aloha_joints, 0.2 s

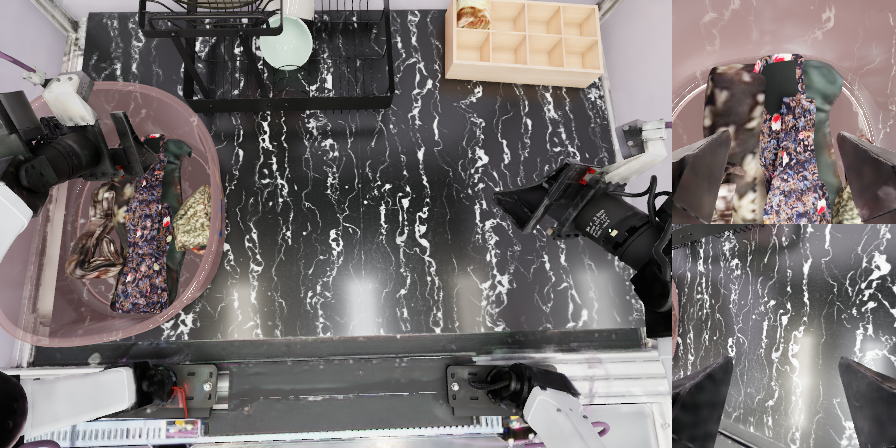R joints -14 63 53 -32 -35 9, 299 -270 207, 72 42 -56, 12 -86 -49, 87. L joints 15 97 64 -21 18 7, 397 366 92, 62 -15 -77, -2 -98 18, 87. Camera 155 8 718, 19 -2 -98, 0 -100 2
[0.261, 1.690, 1.111, -0.368, 0.309, 0.121, 0.99, -0.238, 1.108, 0.917, -0.563, -0.604, 0.150, 1.00]

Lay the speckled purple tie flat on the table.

[0.254, 1.699, 1.073, -0.324, 0.301, 0.116, 1.00, -0.238, 1.108, 0.917, -0.563, -0.604, 0.150, 1.00]
